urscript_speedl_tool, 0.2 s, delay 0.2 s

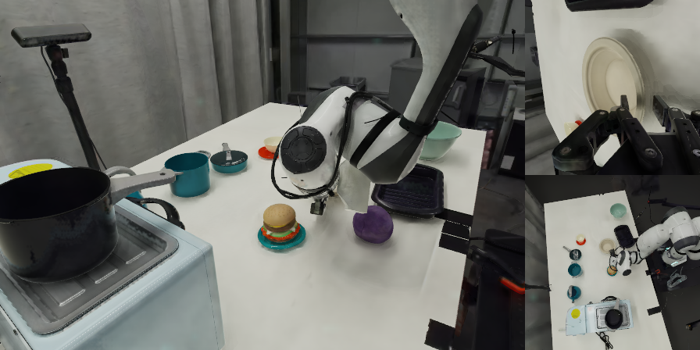R 133 404 691, 25 63 74, -20 78 -59, 36. Camera 441, -2 46 89, 100 4 0

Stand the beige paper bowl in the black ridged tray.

speedl(in_tool([0.001, -0.002, 0.000, 0.00, 0.00, 0.00]), a=5)
rq_move(156)
